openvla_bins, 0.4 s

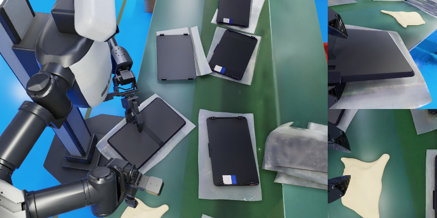R -92 327 1087, 16 57 81, -34 80 -49, 46. L -128 103 1358, 18 96 19, -53 -7 85, 73. Camera 1242, 0 -53 -85

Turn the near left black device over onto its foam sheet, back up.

128 128 128 128 128 128 128 117 126 132 136 109 151 221
